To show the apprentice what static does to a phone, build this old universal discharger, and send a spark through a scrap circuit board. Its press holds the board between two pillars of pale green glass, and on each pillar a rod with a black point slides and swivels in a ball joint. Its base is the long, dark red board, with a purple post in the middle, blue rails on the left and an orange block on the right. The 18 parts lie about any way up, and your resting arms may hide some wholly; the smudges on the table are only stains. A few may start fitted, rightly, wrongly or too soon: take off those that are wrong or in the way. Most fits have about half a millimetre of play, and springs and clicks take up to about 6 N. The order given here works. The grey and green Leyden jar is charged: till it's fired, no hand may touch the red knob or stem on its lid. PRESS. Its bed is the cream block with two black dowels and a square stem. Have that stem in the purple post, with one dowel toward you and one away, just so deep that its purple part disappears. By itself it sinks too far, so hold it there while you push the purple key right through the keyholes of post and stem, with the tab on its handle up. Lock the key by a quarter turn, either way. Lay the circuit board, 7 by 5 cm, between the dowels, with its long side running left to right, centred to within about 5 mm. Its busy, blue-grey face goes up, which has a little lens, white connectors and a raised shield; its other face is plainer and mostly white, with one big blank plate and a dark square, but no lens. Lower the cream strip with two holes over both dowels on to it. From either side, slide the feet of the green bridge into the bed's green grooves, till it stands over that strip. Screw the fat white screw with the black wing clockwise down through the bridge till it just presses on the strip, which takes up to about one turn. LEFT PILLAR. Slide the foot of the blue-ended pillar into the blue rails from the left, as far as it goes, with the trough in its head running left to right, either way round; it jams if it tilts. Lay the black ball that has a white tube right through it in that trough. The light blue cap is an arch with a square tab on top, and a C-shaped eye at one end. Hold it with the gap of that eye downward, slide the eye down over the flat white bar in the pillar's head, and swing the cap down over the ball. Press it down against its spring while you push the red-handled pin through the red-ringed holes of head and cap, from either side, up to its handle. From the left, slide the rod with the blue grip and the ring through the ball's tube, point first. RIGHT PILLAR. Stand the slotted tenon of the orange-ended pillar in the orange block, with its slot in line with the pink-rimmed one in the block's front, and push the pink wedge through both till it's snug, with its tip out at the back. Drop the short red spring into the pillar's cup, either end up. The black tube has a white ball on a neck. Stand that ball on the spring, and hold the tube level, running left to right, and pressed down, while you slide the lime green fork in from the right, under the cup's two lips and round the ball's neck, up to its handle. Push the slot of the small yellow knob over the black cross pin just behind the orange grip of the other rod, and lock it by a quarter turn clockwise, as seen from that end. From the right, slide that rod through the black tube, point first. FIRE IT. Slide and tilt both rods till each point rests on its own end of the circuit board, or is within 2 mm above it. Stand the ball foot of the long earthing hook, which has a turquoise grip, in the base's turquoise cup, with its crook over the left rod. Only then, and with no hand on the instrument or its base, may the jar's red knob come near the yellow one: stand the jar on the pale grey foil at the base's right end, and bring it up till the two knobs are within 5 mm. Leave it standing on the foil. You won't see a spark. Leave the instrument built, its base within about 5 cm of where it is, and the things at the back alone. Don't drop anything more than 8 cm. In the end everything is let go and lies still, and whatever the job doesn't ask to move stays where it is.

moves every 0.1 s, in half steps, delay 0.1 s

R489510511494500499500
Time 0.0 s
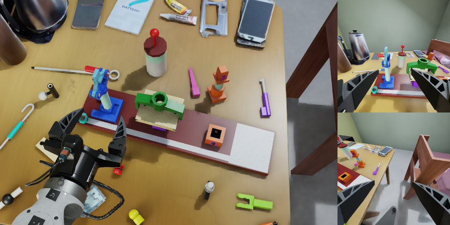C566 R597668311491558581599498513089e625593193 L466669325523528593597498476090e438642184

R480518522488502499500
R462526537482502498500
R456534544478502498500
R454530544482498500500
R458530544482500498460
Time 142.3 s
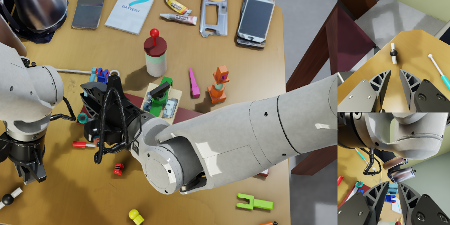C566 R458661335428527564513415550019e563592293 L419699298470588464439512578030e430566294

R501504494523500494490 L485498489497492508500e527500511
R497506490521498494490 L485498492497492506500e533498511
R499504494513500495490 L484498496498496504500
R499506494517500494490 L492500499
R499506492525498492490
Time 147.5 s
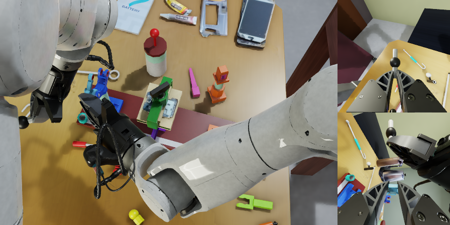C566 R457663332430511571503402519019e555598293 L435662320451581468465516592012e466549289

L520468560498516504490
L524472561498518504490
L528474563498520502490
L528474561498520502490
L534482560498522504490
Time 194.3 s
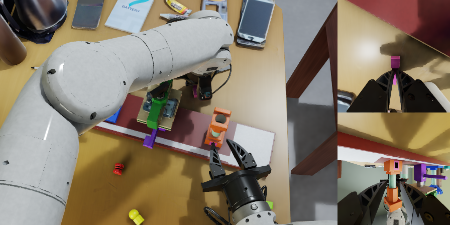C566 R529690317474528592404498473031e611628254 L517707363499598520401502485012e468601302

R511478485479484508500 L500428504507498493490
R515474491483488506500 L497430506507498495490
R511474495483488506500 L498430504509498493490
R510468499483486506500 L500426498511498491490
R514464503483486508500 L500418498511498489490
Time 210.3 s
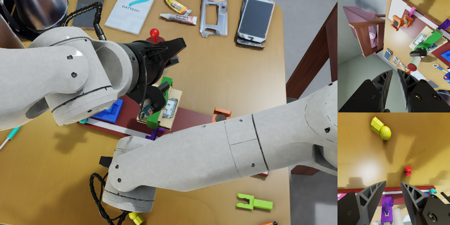C566 R482697306495595530403488523035e558606291 L501642340545571554421560488022e399582274

R459502488497500494500
R469502489497500494500e450490495
R479502490e462486498
R484502494499498494500
R487504493497500494500
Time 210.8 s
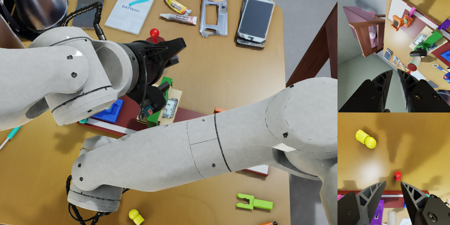C566 R474697304500596527403493524035e546606291 L501642340545571554421560488022e399582274

R485502492
R487502491498500496500
R487502491497500494500
R485502490
R487500493498500498500
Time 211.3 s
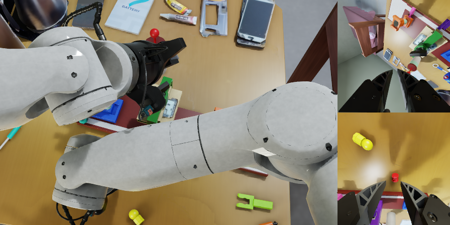C566 R471697304505597526403498525035e541606289 L501642340545571554421560488022e399582274

R493500491
R495502491
R499502492e492494499
R499502492e492492499
R498500496
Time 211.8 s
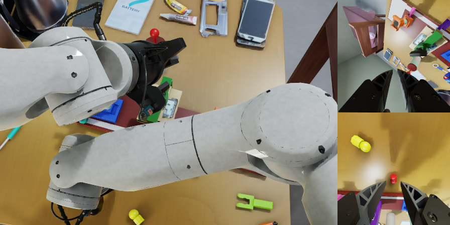C566 R470697303505597525403499525035e539606289 L501642340545571554421560488022e399582274

R499502494
R500502496
hold
hold
hold
hold
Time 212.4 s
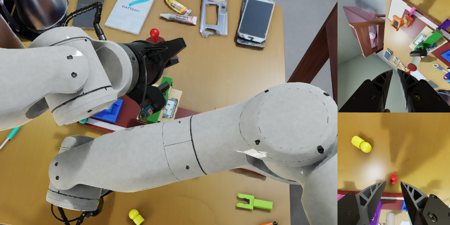C566 R470697303505597525403499525035e539605289 L501642340545571554421560488022e399582274

hold
R500516500498500498500
R500530502
R502534504
R502528504
R502522504498500500500
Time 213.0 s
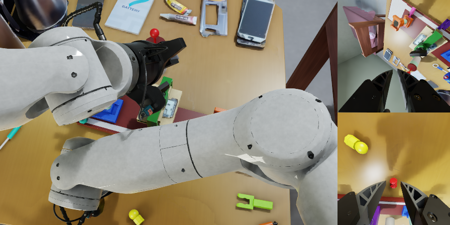C566 R470702303506597524403500524035e537608288 L501642340545571554421560488022e399582274

R500512502
R502510504
R502510502
R502512504
R500512504
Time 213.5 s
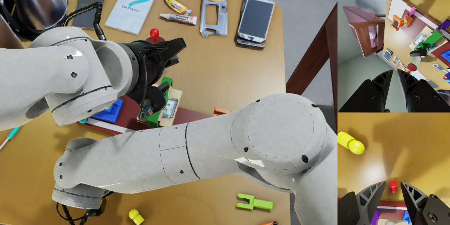C566 R470706304506597523403500524035e537610287 L501642340545571554421560488022e399582274

R502512504
R502510504
R502506504500500500464e504516496
R500504502502500500464e504514498
R500502500500502500478
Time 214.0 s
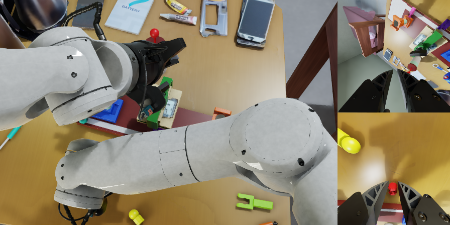C566 R470708304506597524403500523020e537612287 L501642340545571554421560488022e399582274

R502500500500502500482
R502500502500502500482
R502502500500500500482
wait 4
R502488500
R502476500
R500458500501508508490
R500448498502514516490
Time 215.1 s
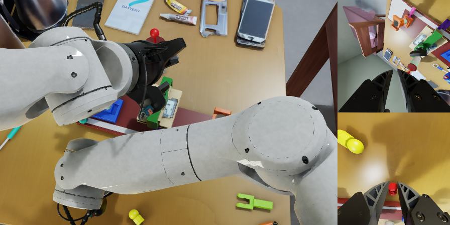C566 R470705304505597524403499525019e539611288 L501642340545571554421560488022e399582274

R508446497503518526490
R514450497505522531490
R526454501503524530490
R528454499501522532490
R538454504499522532490
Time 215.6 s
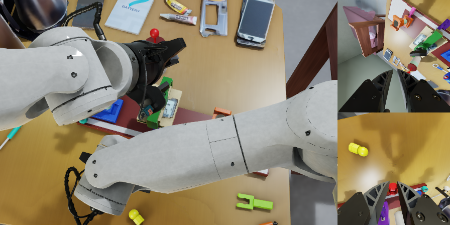C566 R473693303487595527412476542019e556609290 L501642340545571554421560488022e399582274

R546456504499524532490
R554458507497526532490
R558460508495524532490
R561460512495524532490
R565462512493524529490
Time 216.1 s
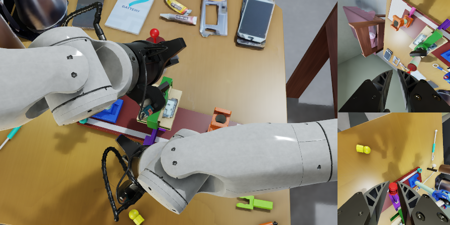C566 R485682304466589530433455559019e583612285 L501642340545571554421560488022e399582274

R543478508494516518490
R543478512494516518490
R553472513494518525490
R549480515496516520490
R549482513494516520490
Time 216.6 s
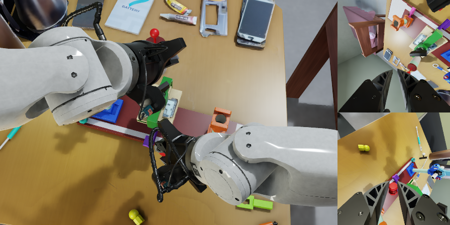C566 R498676307454583531453447571019e604616271 L501642340545571554421560488022e399582274

R555474513490516525490
R552482519492516517490
R550482521492516517490
R555478517489516527490
R548486519494514518490
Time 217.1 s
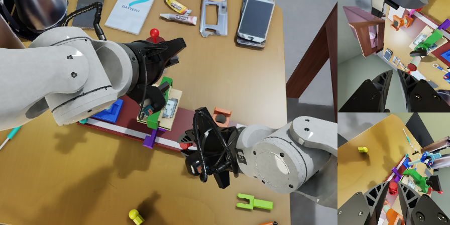C566 R509671309441575530472446580019e616615257 L501642340545571554421560488022e399582274

R550490519490516515490
R550482519485516527490e531472449
R567484533485520529490
R565488530483520529490
R556490527481518528490
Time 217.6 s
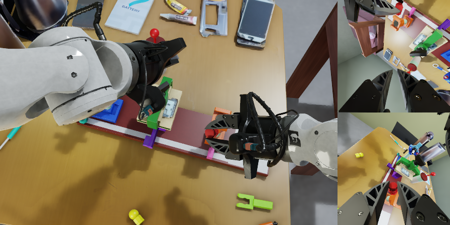C566 R521667314429564530495453588019e624610243 L501642340545571554421560488022e399582274

R551492529481518528490
R539494528481514528490
R532498525481512528490
R520500524479512530490
R510502523479510530490
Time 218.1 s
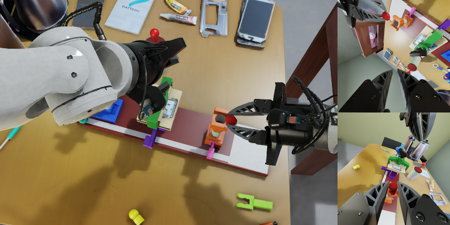C566 R530665319417548530517471594019e626610238 L501642340545571554421560488022e399582274

R496504522479508530490
R486506521477506532490
R483510514482504524490
R483514510489502515490
R483512504493500511490
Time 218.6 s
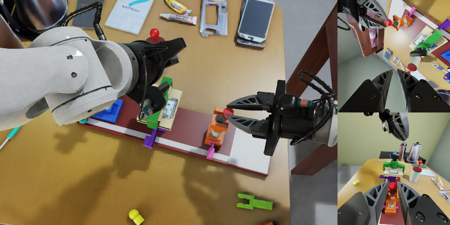C566 R529666324409531528527494596019e623615242 L501642340545571554421560488022e399582274

R487510505493500509490
R494506501495500506490
R496506502
R496510500
R496512498
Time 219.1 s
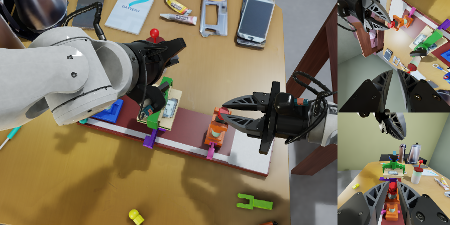C566 R527668325408527527528499596019e622618244 L501642340545571554421560488022e399582274

R496512498
R498510500
R498506500
hold
hold
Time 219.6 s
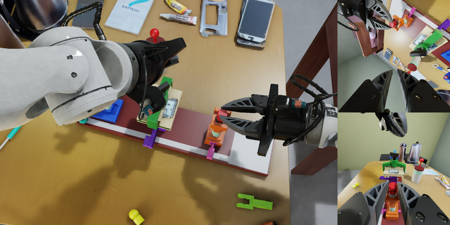C566 R527670325408527527528499596019e621619244 L501642340545571554421560488022e399582274

hold
R498504500500502504490
R500506500501502506490
R500510500
R500510500
R498510500
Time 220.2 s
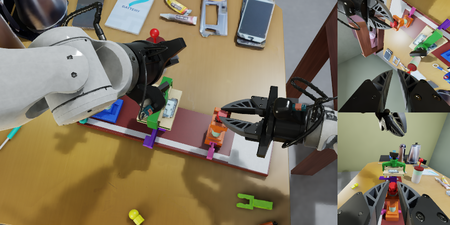C566 R527671325407524528529499596019e621620244 L501642340545571554421560488022e399582274

R500510500
R500506500
hold
hold
hold
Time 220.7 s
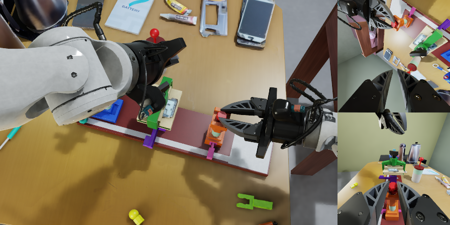C566 R527673325407524528529500596019e621620244 L501642340545571554421560488022e399582274

R500500498500500500514 L496502500500506504500
R500500498500500500510 L494502499501514508500
R517496494500500500508 L478506504503522512500
R531492491 L463510504502528516500
R543490490 L443516511502528518500
R543488490 L433518512504528518500
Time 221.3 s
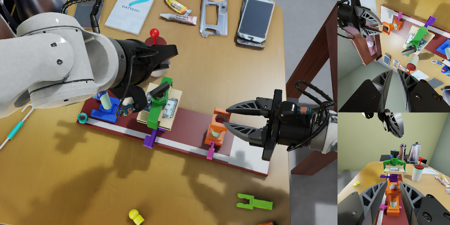C566 R530672323407524527528500596028e622619243 L497644339547576545414551505022e397582271

R529490495 L453512510503514510500
R512494501 L453514510501512508518
R502496502 L443522505501520510518
R502496502 L433522512503516510510
R502496502 L435524508503516510500
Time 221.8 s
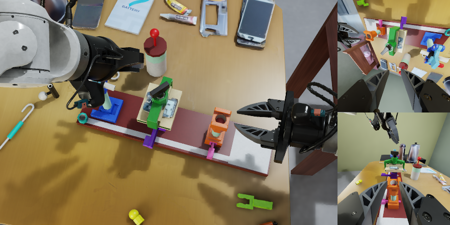C566 R534671322407525528528500596028e623617240 L483649341546580538411540523039e393584264

R502496502 L433526506501518512500
L429530507501516512500
L431530507501516510500e490520481
L431534505499516510500
L431534505499516510500
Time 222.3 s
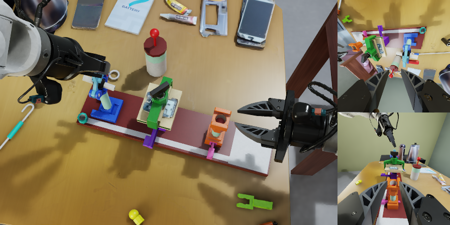C566 R535671322407524528529500596028e623617240 L466655343544584532413530539039e390587259

L431536505501516512500
L431536507501516512500
L433538504499516510500
L433540504499516510500
L435542504499518512500
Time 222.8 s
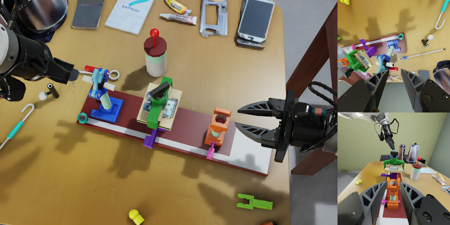C566 R535671322407524528529500596028e623617240 L449663345540588527418521553039e389589257

L437542506501518512500
L441544506501518512500
L439548506501520512500
L443548505499520512500
L447552505499522514500
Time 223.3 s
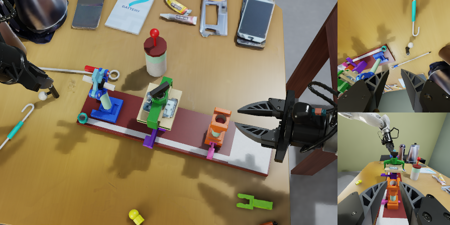C566 R535671322407524528529500596028e623617240 L433673347535591522427512567039e390589259

L453554506500524516500
L459550504501520514500
L474548503499518512500
L484544502499516510500
L490538499499516510500
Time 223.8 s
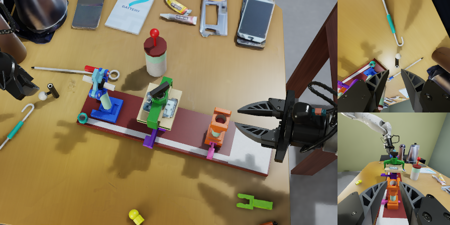C566 R535671322407524528529500596028e623617240 L423684349528594518440503580039e393589265

L490532497499512508500
L494526499499510506500
L496518498498506504500
L498516498498506504500
L500516498500506504500
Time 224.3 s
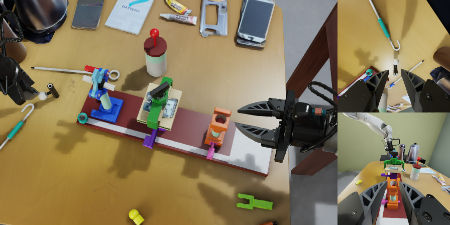C566 R535671322407524528529500596028e623617240 L421690350524596515446500584039e395590269

L500516498500506504500
L500516498500506502500
L500516498500506502500
L498516498500506504500
L500512498
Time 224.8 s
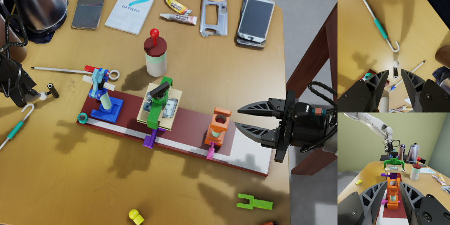C566 R535671322407524528529500596028e623617240 L421693350523596515450498587039e396591271

L500506498
L500504498
L500504498
L500504498
L500504496
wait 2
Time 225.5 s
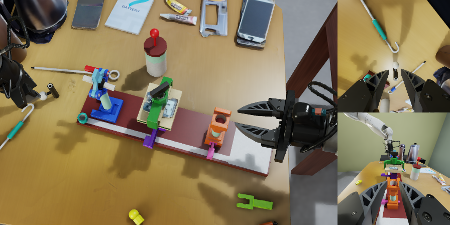C566 R535671322407524528529500596028e623617240 L421694350522596515451498587039e396591272

hold
L504516500498494498500
L508530501498488496500
L508532501496488498500
L504526500496490498500
L504520502500492498500
L502512502
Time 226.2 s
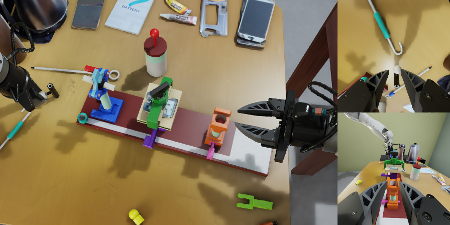C566 R535671322407524528529500596028e623617240 L422700350523596515444501583039e398593274

L504508502
L506510505
L506512505
L506512505
L504510504
